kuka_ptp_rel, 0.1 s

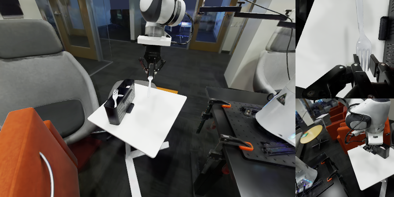R joints -19 24 -6 -122 25 135 42, 507 -178 169, -1 30 -95, 100 5 0, 22. Camera 423 393 469, 13 -78 -61, -98 -19 3

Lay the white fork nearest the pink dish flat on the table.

PTP_REL {A1 -0.65, A2 1.67, A3 0.46, A4 0.65, A5 0.93, A6 0.29, A7 -1.15}
GRIP(0.0)
